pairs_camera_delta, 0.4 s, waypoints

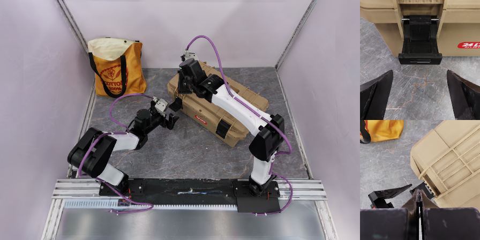R -2 -148 877, -36 -33 87, 93 -8 36, 0. L -46 -37 981, 65 -55 52, 75 56 -35, 79. Camera 954, -3 -49 -87

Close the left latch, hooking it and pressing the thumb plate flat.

R: position x=+1 y=+4 z=+5 rotation rx=-0.9 ry=+0.8 rz=-0.4 | L: position x=+22 y=-21 z=+18 rotation rx=+0.3 ry=+0.1 rz=-0.1 grip=+1
